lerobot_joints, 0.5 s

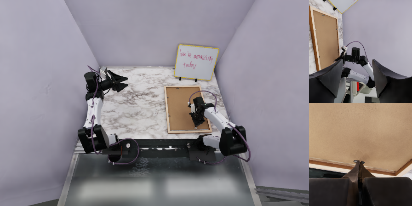R joints 10 68 37 -53 0 -7, 149 -280 39, 9 3 -100, 29 -96 0, 0. L joints 14 71 58 -1 66 -73, 328 214 326, 61 -78 -12, 2 -13 99, 60. Camera -187 38 959, 49 -1 -87, 0 -100 1
{"right_j1.pos": 10.3, "right_j2.pos": 68.4, "right_j3.pos": 36.8, "right_j4.pos": -52.8, "right_j5.pos": -0.3, "right_j6.pos": -7.2, "right_grip.pos": 0, "left_j1.pos": 13.8, "left_j2.pos": 71.4, "left_j3.pos": 57.9, "left_j4.pos": -0.7, "left_j5.pos": 65.6, "left_j6.pos": -73.2, "left_grip.pos": 68}

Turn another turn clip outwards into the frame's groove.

{"right_j1.pos": 10.0, "right_j2.pos": 70.0, "right_j3.pos": 33.8, "right_j4.pos": -50.9, "right_j5.pos": -0.6, "right_j6.pos": -7.9, "right_grip.pos": 0, "left_j1.pos": 13.8, "left_j2.pos": 71.4, "left_j3.pos": 57.9, "left_j4.pos": -0.7, "left_j5.pos": 65.6, "left_j6.pos": -73.2, "left_grip.pos": 69}
